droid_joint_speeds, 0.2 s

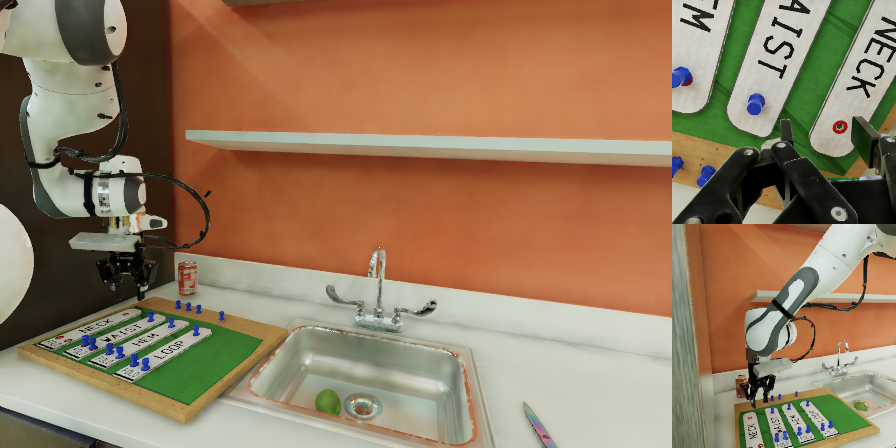R joints 25 29 9 -111 -8 142 18, 529 343 198, 3 1 -100, -32 95 0, 45. Camera -78 -368 532, 95 28 -16, 29 -96 5

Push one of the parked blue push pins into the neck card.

[-0.24, 0.17, 0.11, 0.29, -0.07, -0.16, -0.86, 0.45]
